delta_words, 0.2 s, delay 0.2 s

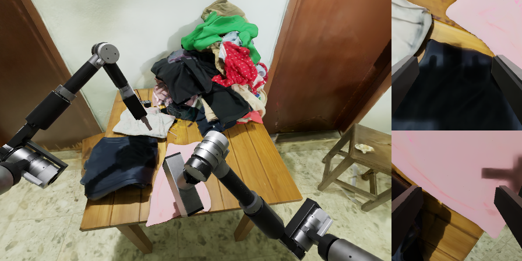R -69 575 267, -25 93 29, 41 37 -84, 50. L -191 526 524, 31 95 -9, 43 -23 -87, 50. Base. Head 0 47. Camera 672, 0 73 68, 100 0 0

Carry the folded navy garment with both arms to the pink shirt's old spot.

R left 21 up 10 away 52 tipaway 6 ccw 19 open 4 L left 106 up 1 near 19 tipnear 7 ccw 20 tipright 3 open 5 B500500500 E500499
